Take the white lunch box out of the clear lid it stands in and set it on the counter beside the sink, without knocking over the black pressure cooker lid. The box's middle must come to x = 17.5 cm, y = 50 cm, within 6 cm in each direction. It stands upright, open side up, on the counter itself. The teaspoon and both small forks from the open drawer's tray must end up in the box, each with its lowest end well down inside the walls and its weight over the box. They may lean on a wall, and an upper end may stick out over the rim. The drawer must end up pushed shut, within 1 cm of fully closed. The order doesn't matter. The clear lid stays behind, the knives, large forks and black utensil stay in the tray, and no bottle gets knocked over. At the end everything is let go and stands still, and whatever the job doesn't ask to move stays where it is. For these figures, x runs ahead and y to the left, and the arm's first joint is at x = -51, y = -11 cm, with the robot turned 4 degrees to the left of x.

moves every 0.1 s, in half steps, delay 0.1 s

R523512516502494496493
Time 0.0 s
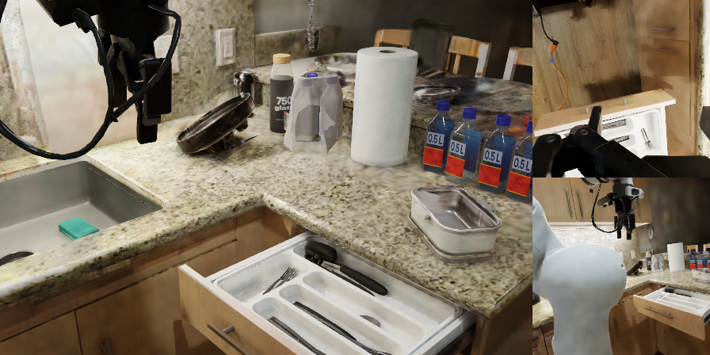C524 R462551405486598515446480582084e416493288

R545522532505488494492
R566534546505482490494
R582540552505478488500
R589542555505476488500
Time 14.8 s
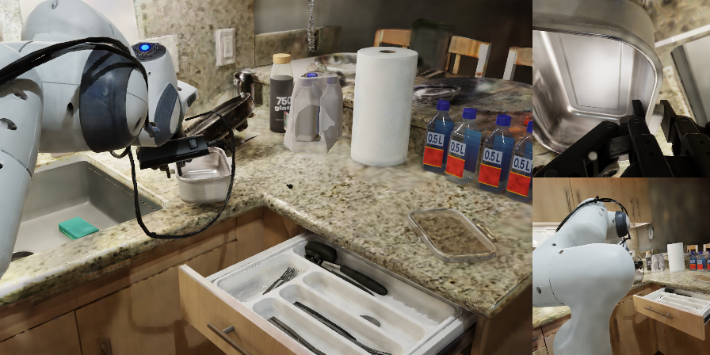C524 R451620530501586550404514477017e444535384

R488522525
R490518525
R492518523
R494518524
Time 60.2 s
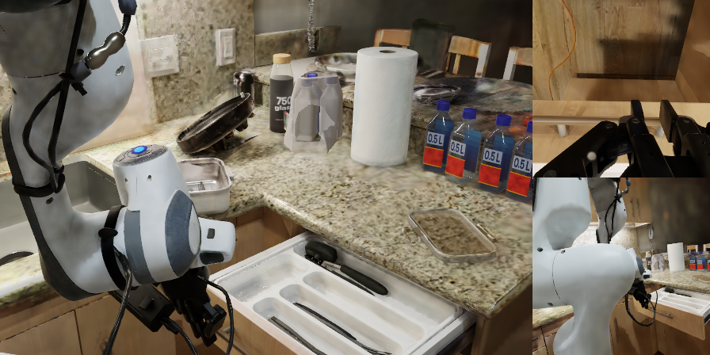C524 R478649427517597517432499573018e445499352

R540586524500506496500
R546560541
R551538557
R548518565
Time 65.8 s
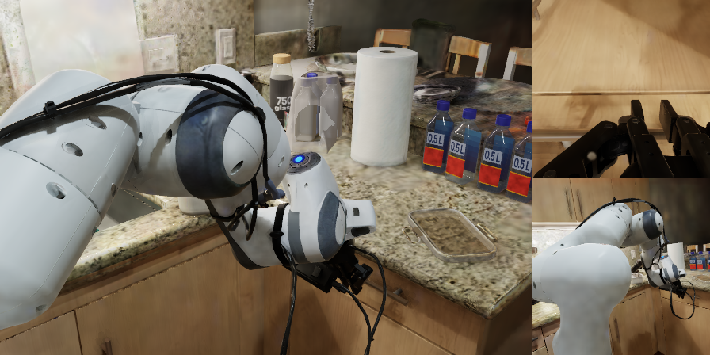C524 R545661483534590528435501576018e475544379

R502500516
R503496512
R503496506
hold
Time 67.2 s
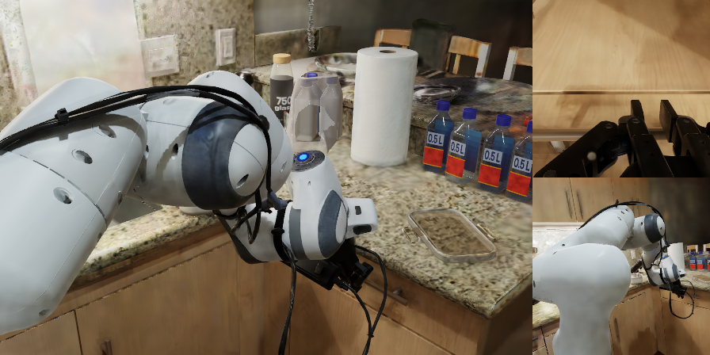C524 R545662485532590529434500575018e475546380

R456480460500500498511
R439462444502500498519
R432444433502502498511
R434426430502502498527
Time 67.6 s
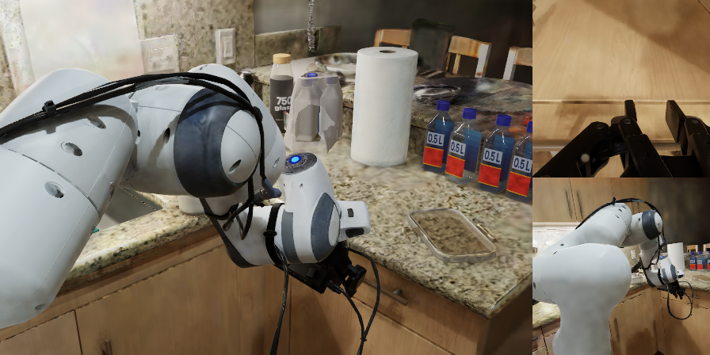C524 R539661482532590529433500574037e472540379

R437414426500504498519
R433392419502504498540
R426372413502502498537
R439392426502502498529
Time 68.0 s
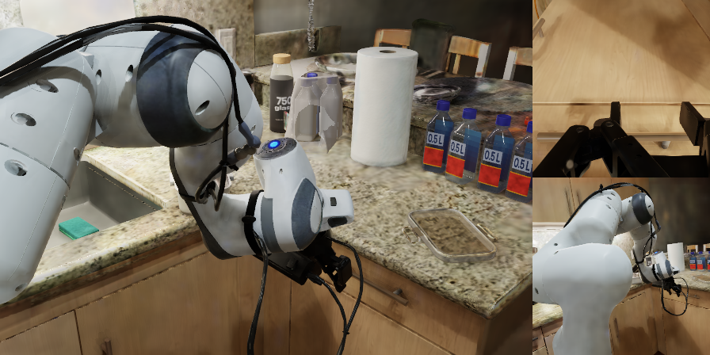C524 R530649474532591528433500574062e466527374

R454416437502502498521
R474450455502502498513
R489476467502502498505
R498490480
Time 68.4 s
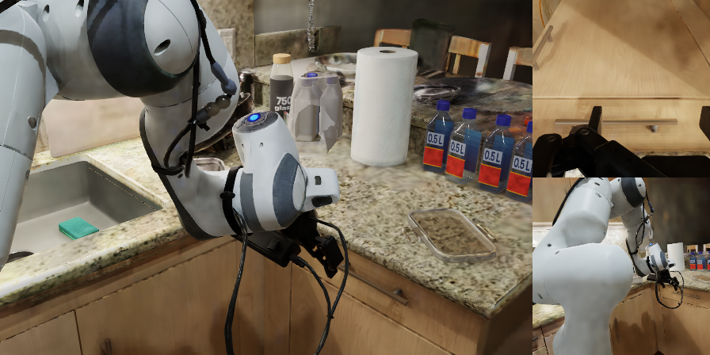C524 R524640468531591528433500574083e461516369

R503492488
R505490494502502496500
R504486496505502494500
R504486498504502496500
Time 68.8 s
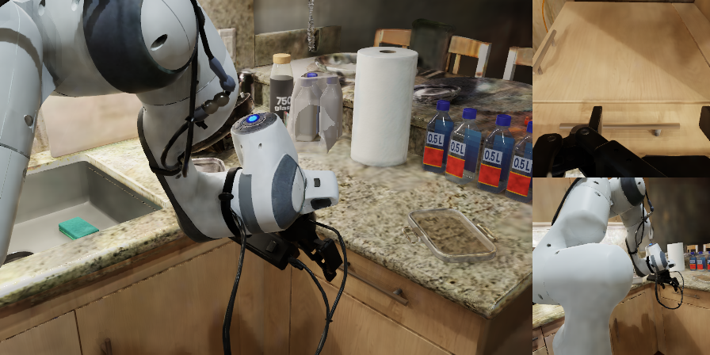C524 R524640467531591528433500575083e461515368

R500490498
R498494498
hold
hold
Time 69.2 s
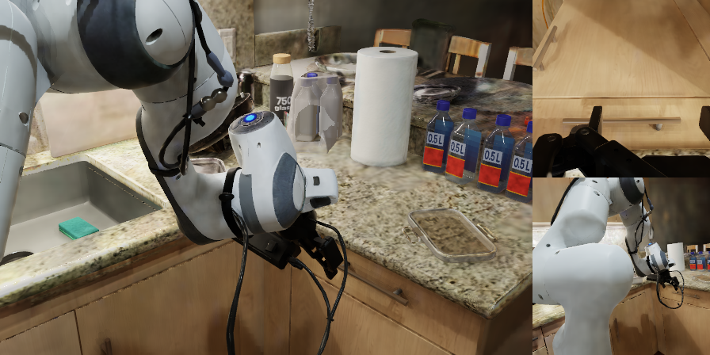C524 R524639466532590529434500575083e460514367

hold
hold
hold
hold
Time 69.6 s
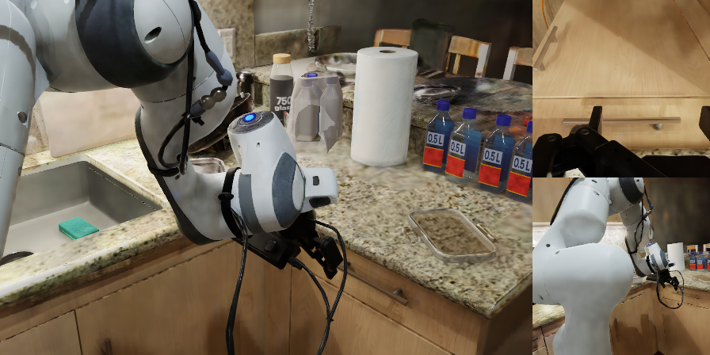C524 R524639466532590529434500575083e460514367

hold
hold
hold
hold
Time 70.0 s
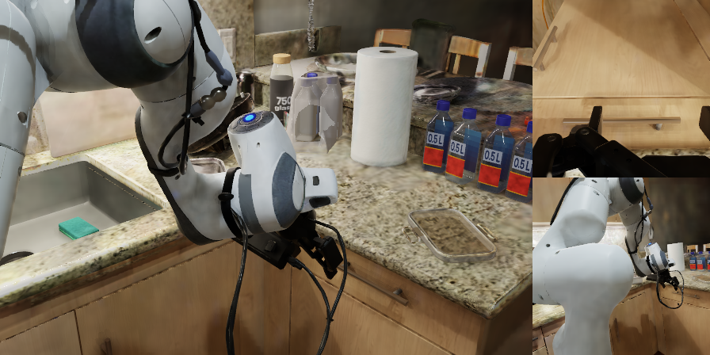C524 R524639466532590529434500575083e460514367

hold
hold
hold
hold
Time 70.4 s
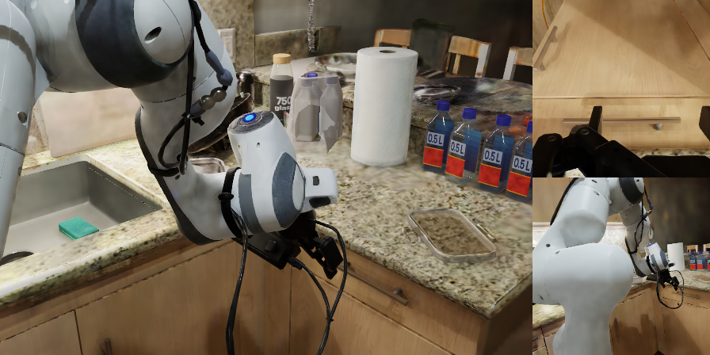C524 R524639466532590529434500575083e460514367

done
